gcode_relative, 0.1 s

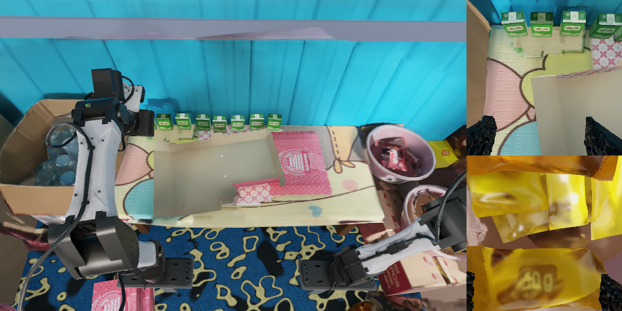R 86 -594 49, 0 0 -100, -38 -92 0, 85. L 338 305 264, 57 0 -82, 0 -100 0, 64. Camera -147 49 854, 55 -1 -83, 1 -100 1

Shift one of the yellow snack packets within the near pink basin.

T1 G91 G1 X-0.5 Y-1.0 Z0.3 A-0.3 B0.0 C-0.1 S85.5
T2 G91 G1 X0.0 Y0.0 Z0.0 A0.0 B0.0 C0.0 S63.8
